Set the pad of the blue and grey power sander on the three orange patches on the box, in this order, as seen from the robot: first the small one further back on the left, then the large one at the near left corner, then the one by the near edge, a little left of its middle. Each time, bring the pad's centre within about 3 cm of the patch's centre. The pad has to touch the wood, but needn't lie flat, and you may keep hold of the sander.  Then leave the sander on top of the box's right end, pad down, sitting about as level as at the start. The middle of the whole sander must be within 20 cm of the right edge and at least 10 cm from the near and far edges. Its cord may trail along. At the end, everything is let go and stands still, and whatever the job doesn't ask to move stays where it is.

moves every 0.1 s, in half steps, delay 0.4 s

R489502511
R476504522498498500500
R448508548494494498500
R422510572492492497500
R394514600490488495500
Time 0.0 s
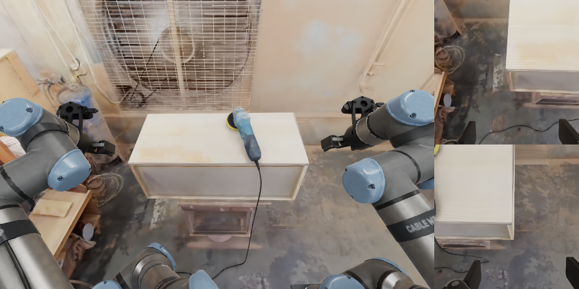C546 R596641377501588547600499500088 L402639372498588548600501502087

R372518619488488495500
R357520633487486493500
R349522641487486493500
R342524644487484493500
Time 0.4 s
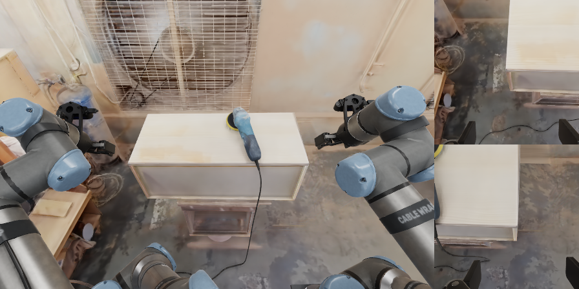C546 R590642383501590544600498503088 L402639372498588548600501502087

R340526646486484495500
R340530646486484495500
R340534646486486495500
R340538646486486495500
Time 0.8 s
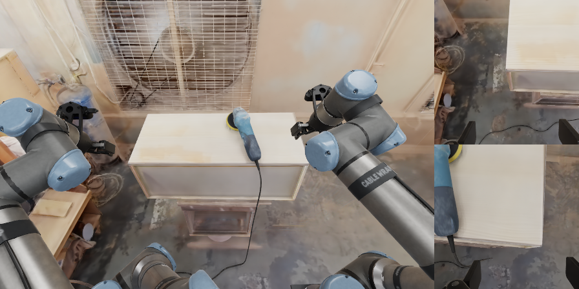C546 R573645399501592539600496509088 L402639372498588548600501502087

R342544644486486495500
R353550633488488495500
R366554624490490495500
R390554600494494498500
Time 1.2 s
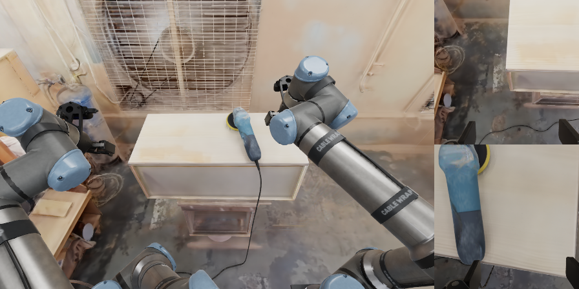C546 R555648417501594534599494515088 L402639372498588548600501502087

R412552579
R442538554
R463526533
R479514518
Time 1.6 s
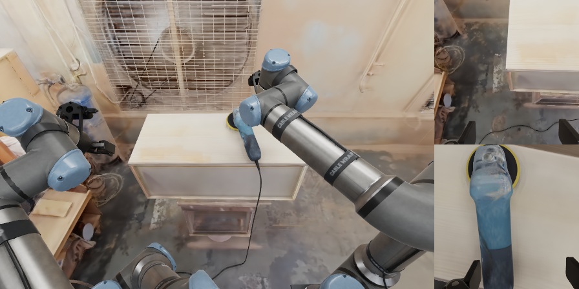C546 R538654432501595530598493520088 L402639372498588548600501502087

R489506509
R494502506
R496500504
R496500502
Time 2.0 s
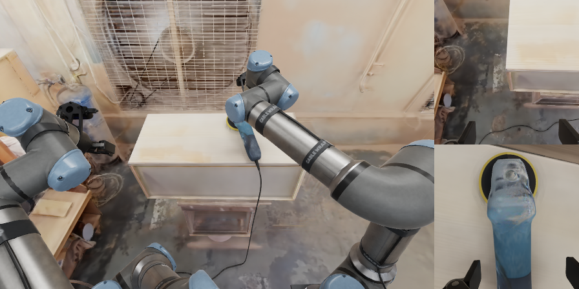C546 R531658438501596529598493521088 L402639372498588548600501502087

hold
hold
hold
hold
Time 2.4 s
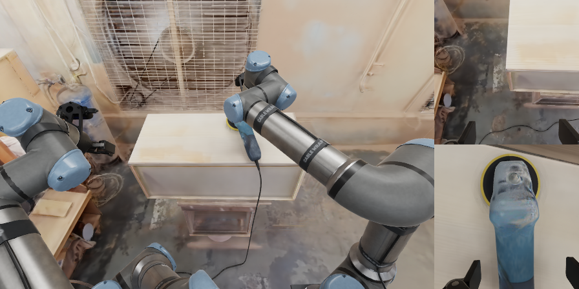C546 R530659439501596529598493521088 L402639372498588548600501502087

hold
R502514504
R501528508
R501562516
R500592524502500500500
R500606528
R500612530
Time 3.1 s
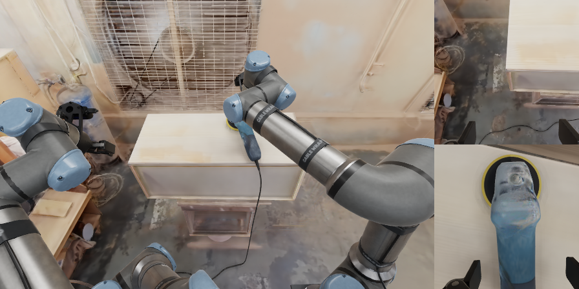C546 R530659439501596529598493521088 L402639372498588548600501502087

R502598526
R502584522502500500500
R503564516
R503550512
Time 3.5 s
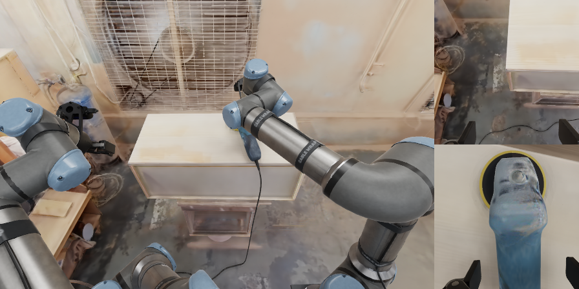C546 R529669442500595530598493521088 L402639372498588548600501502087

R503532508
R504520504
R504512502500502498460
R504506500500502498460
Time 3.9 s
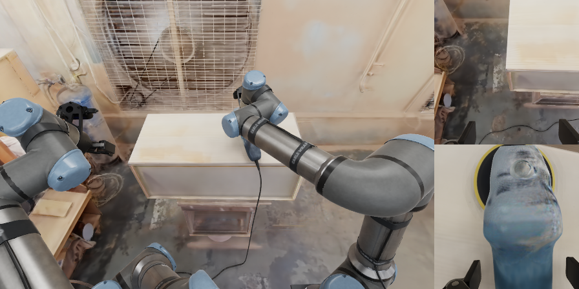C546 R529678445500595531598493521088 L402639372498588548600501502087

R502504500500502498460
hold
R500502498500500500460
R502502498500500500460
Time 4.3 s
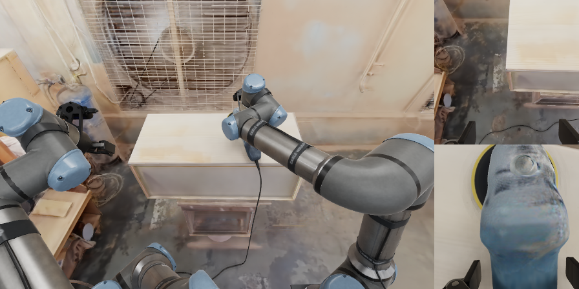C546 R530680446500595531598493520088 L402639372498588548600501502087

R502502498500500500460
R500490498500500500460
R498476498
R478456496498500500490
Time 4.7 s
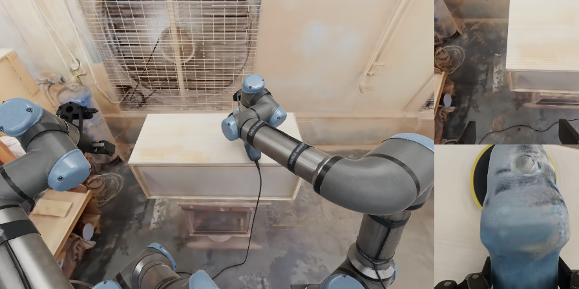C546 R530680446501595531598493520064 L402639372498588548600501502087

R456434495496498500490
R406428495494498500490
R364436491492498499490
R331454487488498499490
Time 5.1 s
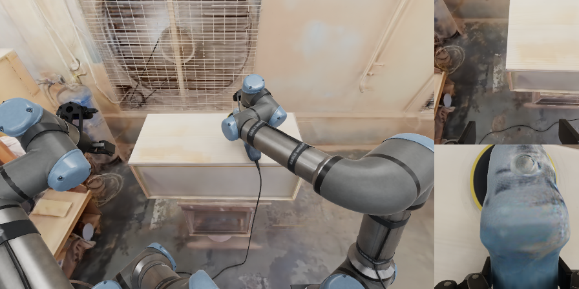C546 R530680445501595530598492520064 L402639372498588548600501502087

R307468485486498499490
R293478482486498499490
R287484481486498499490
R283486481486498499490
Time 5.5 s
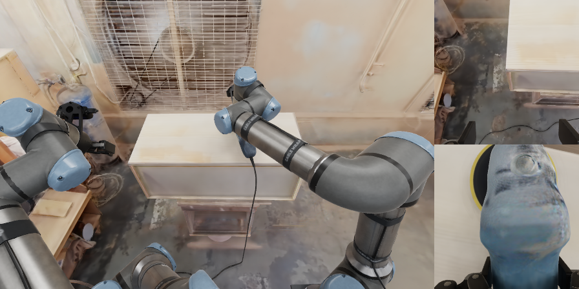C546 R518673444502596528598492521064 L402639372498588548600501502087

R283488481486498499490
R287492481486500499490
R291496480486500499490
R321512482488500499490
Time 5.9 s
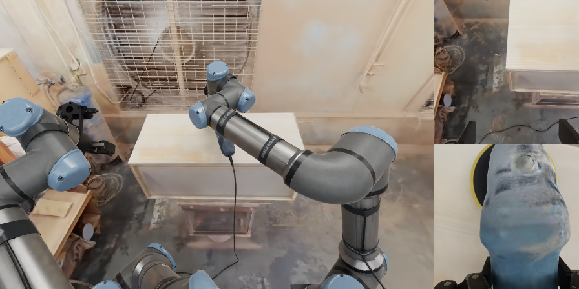C546 R494672442503598521597493522064 L402639372498588548600501502087

R351524484490498499490
R398534490492498499490
R438540493
R466528497
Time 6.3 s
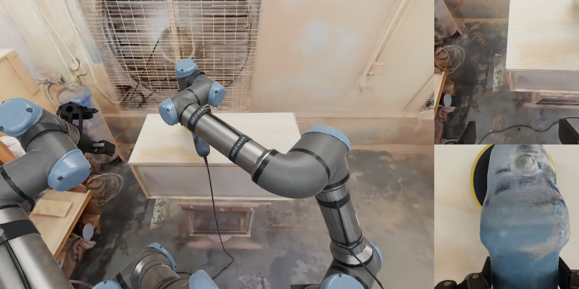C546 R468672441504599515597493522064 L402639372498588548600501502087

R482516499
R490504501
R494498502
R496494502
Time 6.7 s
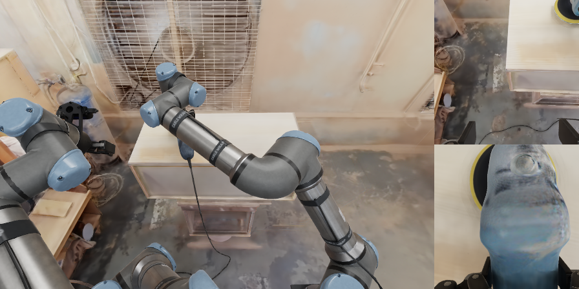C546 R457677439505599512597493523064 L402639372498588548600501502087

R496492500
R498492500
R498492500
R500494500
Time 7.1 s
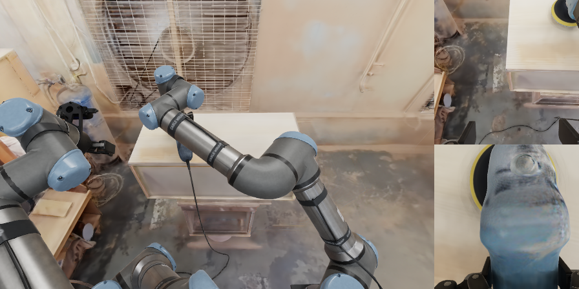C546 R456679439505599511597493523064 L402639372498588548600501502087

R502496500
hold
hold
hold
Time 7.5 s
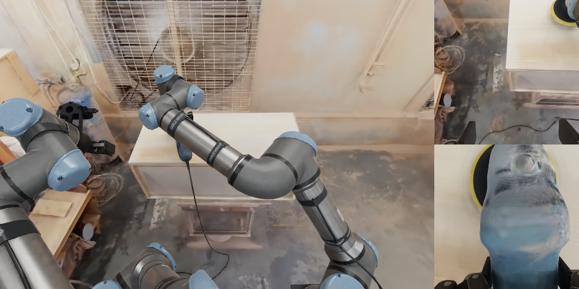C546 R455678439504599512597493523064 L402639372498588548600501502087

hold
hold
hold
hold
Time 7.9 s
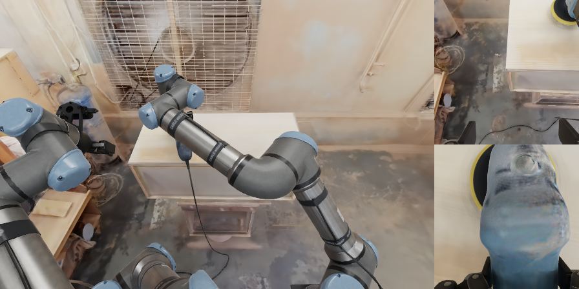C546 R455678439504599512597494524064 L402639372498588548600501502087

hold
hold
R498508500
R498518502
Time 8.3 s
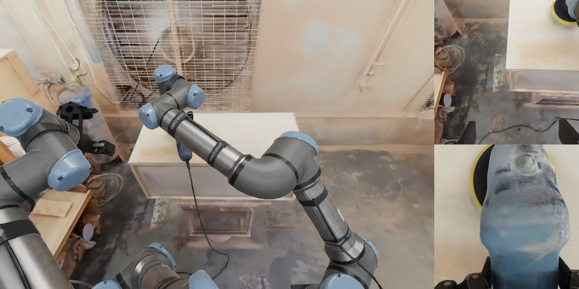C546 R456678439504599512597493523064 L402639372498588548600501502087

R500524502
R500526502500500498490
R500524500
R500518500
R500514500
R498510500
R498508500
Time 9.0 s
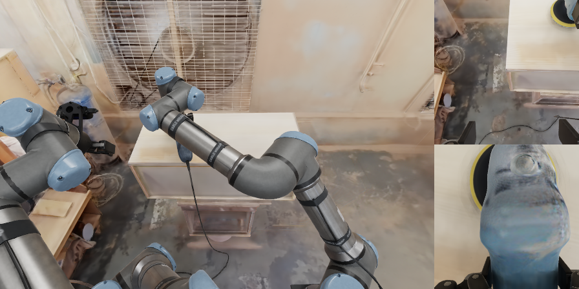C546 R456681439504599512597493523064 L402639372498588548600501502087

R498508500
R498508500
R498508500
R498508500
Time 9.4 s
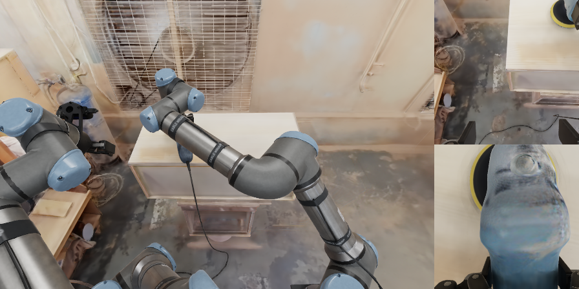C546 R456681440504599512597493523064 L402639372498588548600501502087

R498508500
R498494498
R496478496
R482458477
R469438457
R444438419
R422448388
R408464363
R400474346500500500490
R407498354
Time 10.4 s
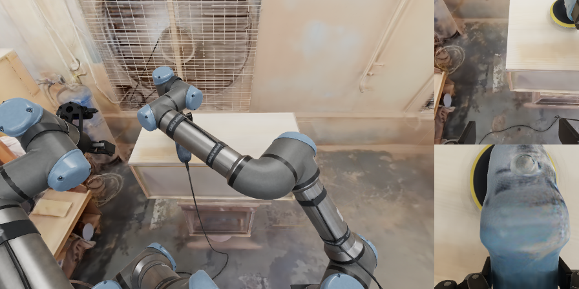C546 R453678437505599512597492523064 L402639372498588548600501502087

R414512365
R436526395
R452536422
R470540450
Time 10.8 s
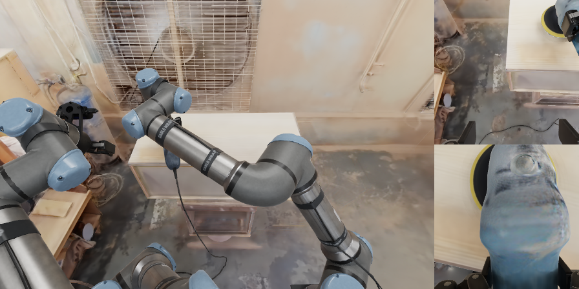C546 R442674420505599512597492523064 L402639372498588548600501502087

R482540471
R491534483
R497528492
R498520496
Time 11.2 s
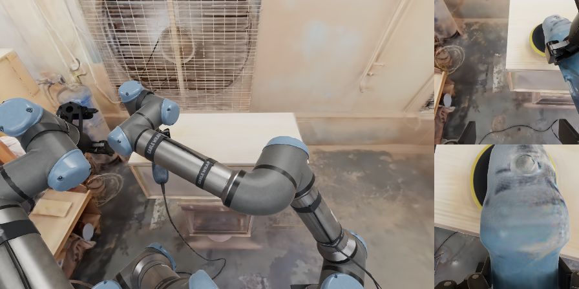C546 R435678408506599511597492523064 L402639372498588548600501502087

R500514498
R500506498
R500506498
R500506498
